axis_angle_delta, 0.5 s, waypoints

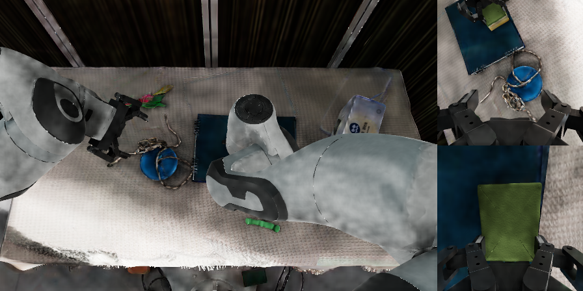R 468 -36 36, -1 0 -100, -100 -8 1, 58. L 464 218 193, 11 -41 -91, -90 34 -26, 85. Camera 201 4 851, 37 3 -93, 9 -100 1

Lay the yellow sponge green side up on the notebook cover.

right position: 0.3 0.1 0.0; rotation: -0.44 -0.86 0.26 0.3; gripper: 1.8
left position: -0.1 0.1 0.0; rotation: 0.72 -0.31 0.62 0.2; gripper: 8.5
